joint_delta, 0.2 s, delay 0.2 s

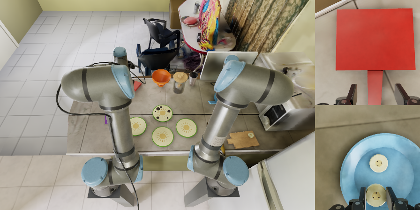R joints 67 -67 110 -136 -98 72, 561 -435 49, -2 -17 -98, -100 8 0, 32. L joints -83 -116 -101 -54 91 30, 610 250 61, 1 0 -100, -40 -92 0, 56. Camera -191 47 997, 57 -2 -82, -1 -100 1

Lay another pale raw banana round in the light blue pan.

R500512504485500500499 L500500500500500500501
